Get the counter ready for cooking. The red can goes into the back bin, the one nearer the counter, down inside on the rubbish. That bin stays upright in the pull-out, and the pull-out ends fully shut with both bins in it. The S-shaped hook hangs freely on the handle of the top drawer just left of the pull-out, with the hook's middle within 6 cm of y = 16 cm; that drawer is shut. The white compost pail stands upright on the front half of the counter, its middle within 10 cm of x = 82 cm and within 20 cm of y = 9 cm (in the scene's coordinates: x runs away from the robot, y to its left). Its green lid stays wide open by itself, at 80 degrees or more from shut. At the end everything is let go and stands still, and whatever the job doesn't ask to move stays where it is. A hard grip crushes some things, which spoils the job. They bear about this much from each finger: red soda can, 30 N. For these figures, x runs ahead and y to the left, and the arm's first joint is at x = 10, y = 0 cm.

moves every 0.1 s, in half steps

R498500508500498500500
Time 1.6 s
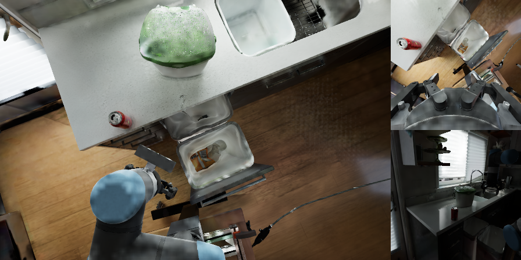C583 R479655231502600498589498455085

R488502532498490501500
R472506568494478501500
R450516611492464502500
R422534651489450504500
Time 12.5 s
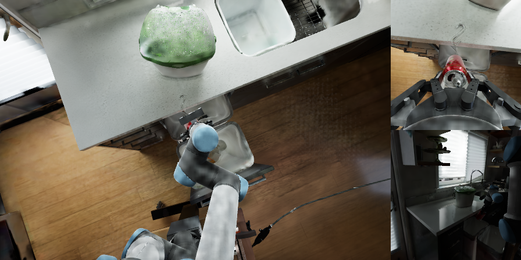C583 R509722280488596524589499546063

R582686654526510513500
R575698634526510513500
R568704613523510512500
R557702590523508512500
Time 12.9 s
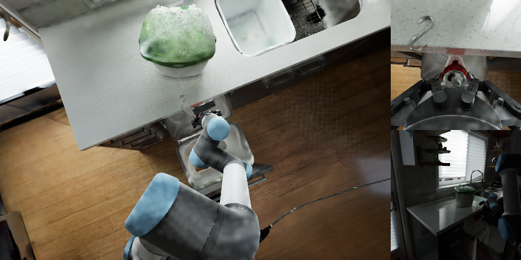C583 R518745297484592535591499542063

R547690568520508512500
R536672548517506509500
R527642531514504508500
R518606520510504506500
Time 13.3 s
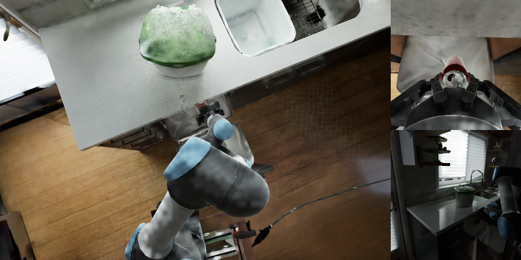C583 R523765304482589542592500540063

R510570510506502503500
R506542506
R502524503
R502512503
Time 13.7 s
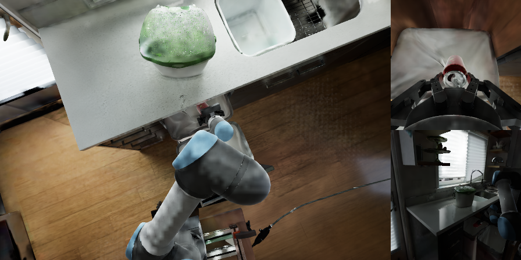C583 R524772305481588544592500539063

R501508502
R501504502
hold
hold
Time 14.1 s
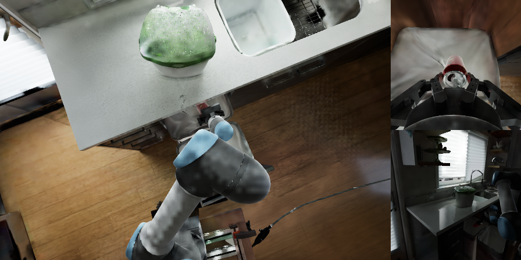C583 R524772305481588544592500539063

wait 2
R497510504
R496520509503500501500
R493530516
R491534517
R489540518
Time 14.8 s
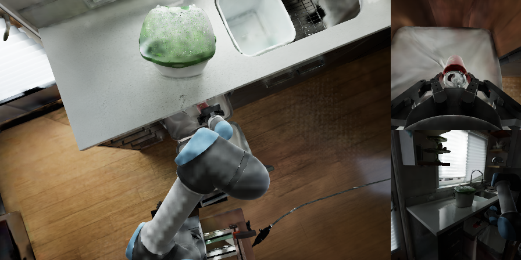C583 R524775306481587545592500539063

R489542518500500500500
R489544518497500499500
R489542518
R489542518495500498500
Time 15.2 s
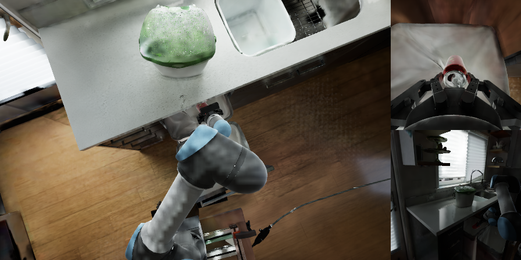C583 R523780309481587545592500539063

R489542518494500497500
R487544519491498496500
R487544521491498496500
R487544521491498496500
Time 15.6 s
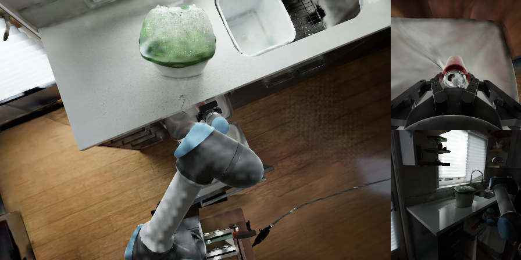C583 R522785311482589542592500539063

R486544524488500495500
R486544524488500495500
R487540521488500495500
R487540519491500496500
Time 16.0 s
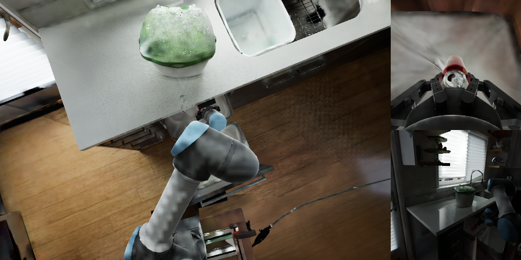C583 R521790314484591538592500538063

R487540519491498496500
R488544516492498498500
R489546513492498498500
R491548512492500498500
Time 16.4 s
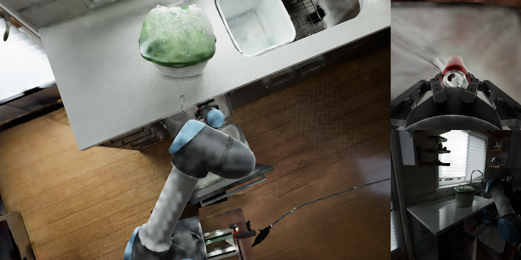C583 R520795316485592535592500539063

R491550509494500497500
R491550509494500497500
R491550509494500497500
R491550509494498497500
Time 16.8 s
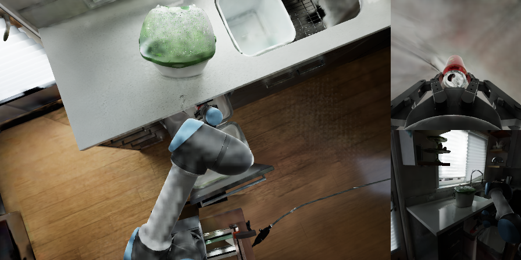C583 R520801317486593533592500538063

R491544509494498497500
R493544508492498498500
R492544507492500498500
R494548506490500499500
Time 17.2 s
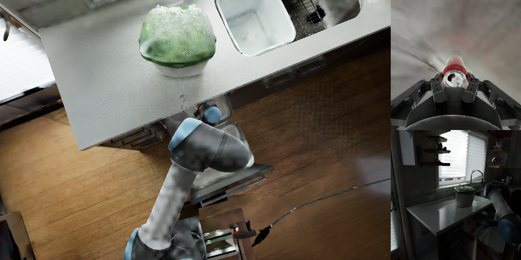C583 R520806318487594530592500539063

R496550505488500500500
R496550505487500498500
R497548504487498498500
R497548502486498499500
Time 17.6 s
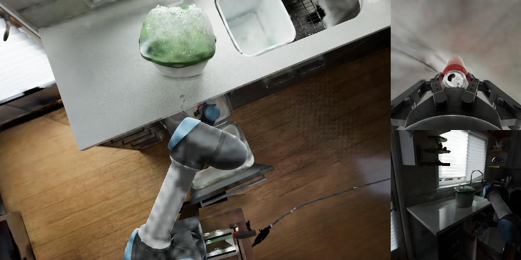C583 R520812319487596526592502538063

R498548501486498499500
R499548498484498500500
R501548497482498501500
R502548495479498500500
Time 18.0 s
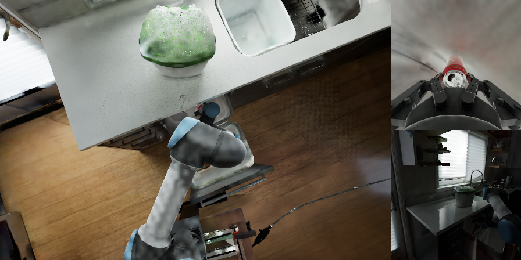C583 R520818319487597520592504539063

R503548494477498499500
R507546492476498498500
R509546488473498497500
R513544486472498495500
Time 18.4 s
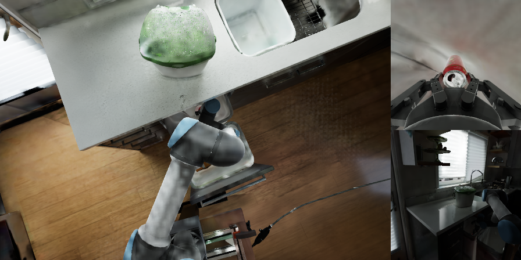C583 R521823318488599510592508538063

R515542482472496495500
R517540481471496493500
R518538479473496492500
R520536478475496491500
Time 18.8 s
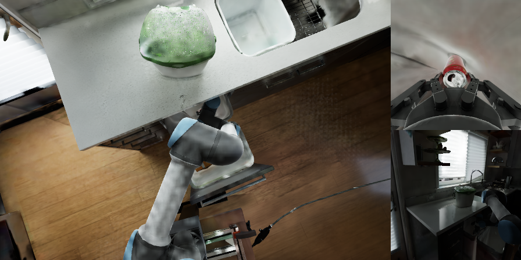C583 R524828316490599498592510538063

R519536476476496490500
R516532475481496490500
R516530475483498491500
R510522481489498492500
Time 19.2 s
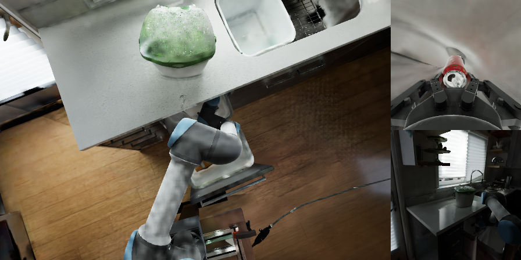C583 R526832314494599490592509538063

R504514486493498495500
R501508493
R497506495
R496504497500498500512
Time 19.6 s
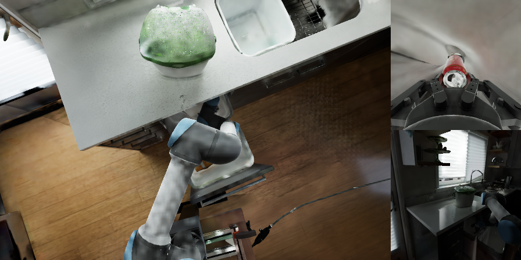C583 R527833313496599488592509538063

R496502497500500500512
R497502499500500500512
R497500499500500500511
hold
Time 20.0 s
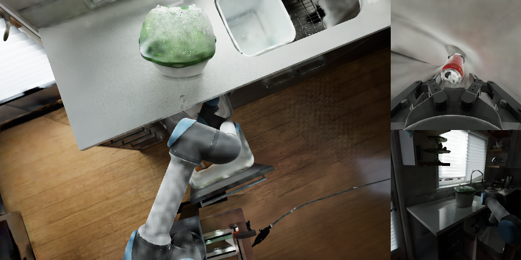C583 R527833313496599488592509539075

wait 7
R495492507504500503500
R490484515505500504500
R486476519511500508500
R482468526514502508500
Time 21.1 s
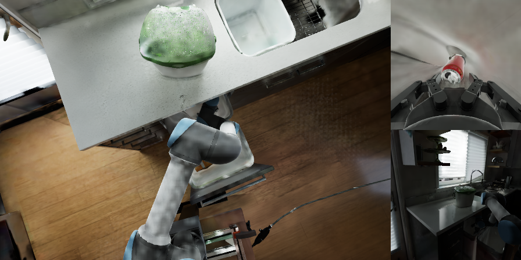C583 R526833313494599489592510539075

R479464528519502510500
R479460528524502510500
R481458527525502509500
R482456526527502508500
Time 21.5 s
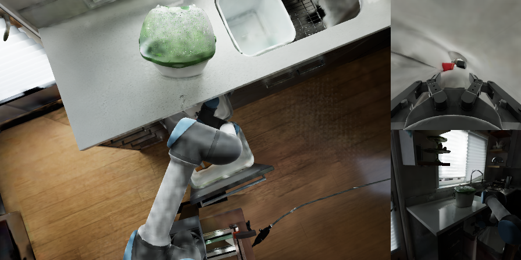C583 R522829316490599498592510539075

R485454522529502507500
R487452521528502505500
R489450518527502503500
R491448517527502503500
